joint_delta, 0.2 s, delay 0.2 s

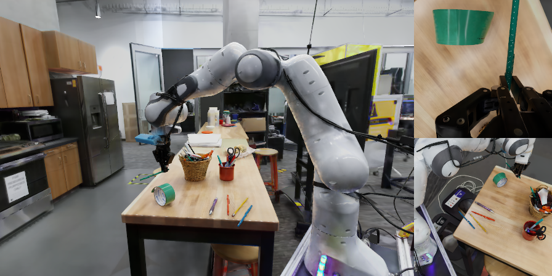R joints 13 24 -9 -96 4 121 93, 663 58 116, -1 -1 -100, 100 -1 -1, 10. Camera -63 636 440, 62 -76 -19, -78 -63 -1

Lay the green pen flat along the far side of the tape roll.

R498545505472516576487490
